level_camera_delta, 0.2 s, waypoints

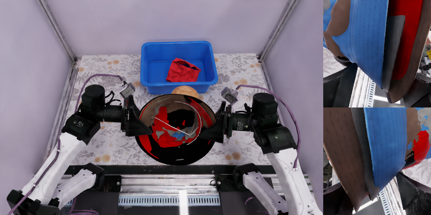R 133 655 305, -96 19 18, 26 58 77, 64. L -59 653 322, 98 18 3, 13 -59 -79, 68. Camera 976, -1 86 51, 100 2 0

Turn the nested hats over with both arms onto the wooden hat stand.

R496476518537502499495 L498480518537499497495
